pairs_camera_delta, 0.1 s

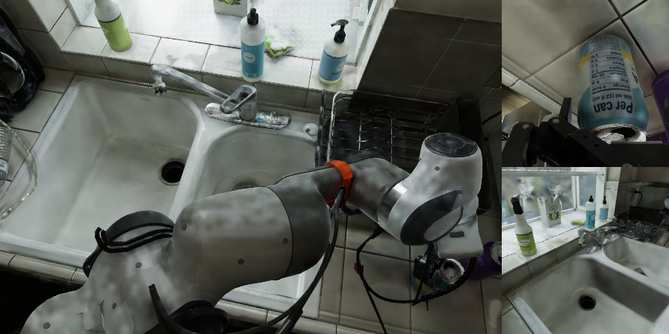R 401 216 718, 30 73 61, 77 -57 30, 88. Camera 828, 0 -47 -88

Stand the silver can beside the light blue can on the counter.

position x=-46 y=-21 z=-5 rotation rx=-0.7 ry=-7.5 rz=-7.2
